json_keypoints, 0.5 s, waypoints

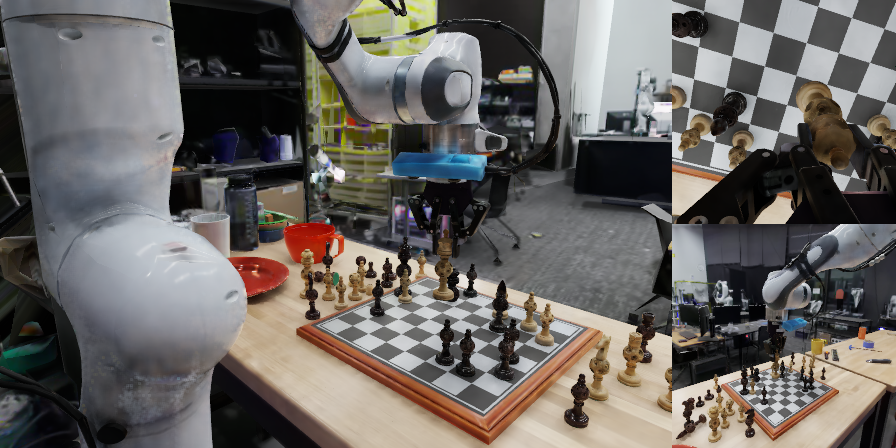R 527 52 155, 2 0 -100, -29 96 -1, 27. Camera -108 -384 396, 64 73 -25, 75 -66 -1
{"arm": {"points": [525.5, 51.7, 274.8, 534.2, 29.1, 154.9, 520.7, 74.1, 154.7]}}

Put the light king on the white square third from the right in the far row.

{"arm": {"points": [644.4, -13.0, 303.4, 647.4, -22.4, 183.4, 641.6, -3.2, 183.4]}}
